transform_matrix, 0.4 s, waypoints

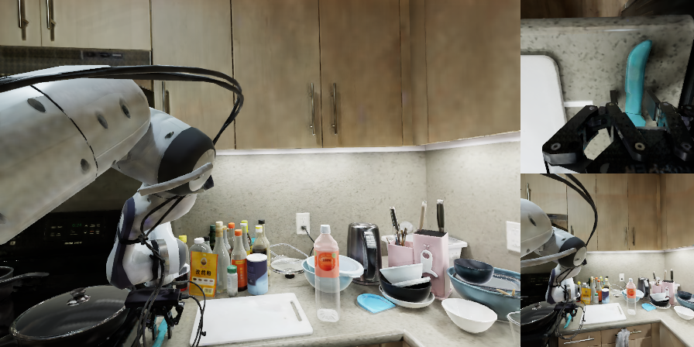R 592 281 12, 6 3 -100, -47 88 0, 40. Camera 16 -291 493, 92 38 -1, 38 -92 -3
matrix: -0.879 -0.473 0.063 0.592 -0.472 0.881 0.031 0.281 -0.070 -0.002 -0.998 0.012; gripper: 0.040

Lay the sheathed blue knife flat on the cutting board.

matrix: -0.879 -0.473 0.060 0.591 -0.472 0.881 0.030 0.280 -0.067 -0.002 -0.998 0.012; gripper: 0.000
